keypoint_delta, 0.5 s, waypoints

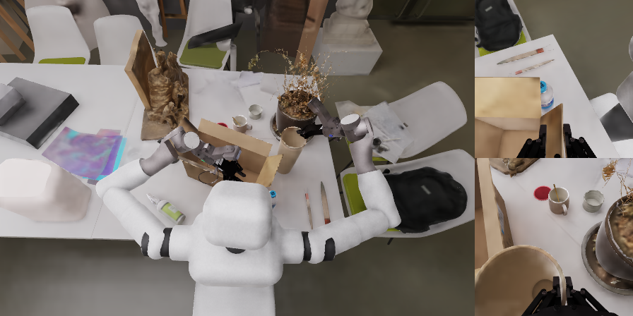R 291 908 657, -56 71 44, 66 6 75, 6. L 26 880 409, 73 64 -26, -36 3 -93, 22. Camera 1215, 1 87 49, 100 -1 0

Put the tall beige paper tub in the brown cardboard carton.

R500500500504500505496499496 L421508478499499494506495506
